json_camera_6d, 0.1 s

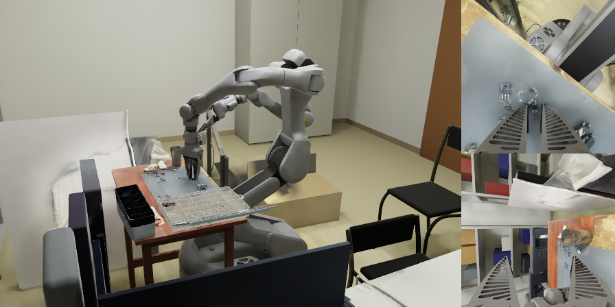R -185 -171 2127, -87 46 -18, 34 82 46, 119. L -184 114 2010, 0 94 34, 85 18 -49, 24. Camera 809, 0 -94 -34
{"right": {"position": [-0.185, -0.171, 2.127], "rotation": [-0.357, -0.339, 0.870, 0.345, 0.818, 0.460], "gripper": 0.119}, "left": {"position": [-0.184, 0.114, 2.010], "rotation": [0.525, -0.293, 0.799, 0.851, 0.179, -0.494], "gripper": 0.024}}

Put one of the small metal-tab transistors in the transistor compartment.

{"right": {"position": [-0.185, -0.171, 2.127], "rotation": [-0.357, -0.339, 0.870, 0.345, 0.818, 0.460], "gripper": 0.119}, "left": {"position": [-0.185, 0.115, 2.011], "rotation": [0.527, -0.293, 0.798, 0.850, 0.179, -0.496], "gripper": 0.024}}
